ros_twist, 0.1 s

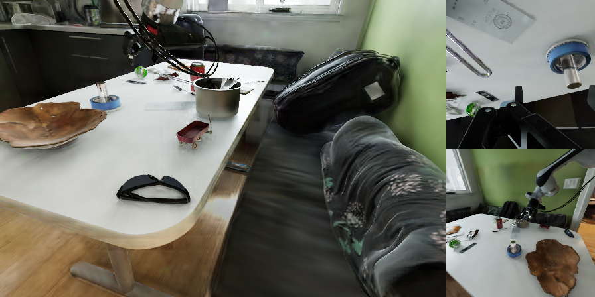R 690 166 174, 2 64 -77, -100 7 3, 73. Camera 280 -503 309, 67 55 -50, 65 -76 4

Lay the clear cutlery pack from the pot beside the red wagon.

twist: {linear: {x: 0.058, y: -0.110, z: 0.044}, angular: {x: -0.12, y: 0.04, z: -0.25}}
gripper: {position: 0.072}
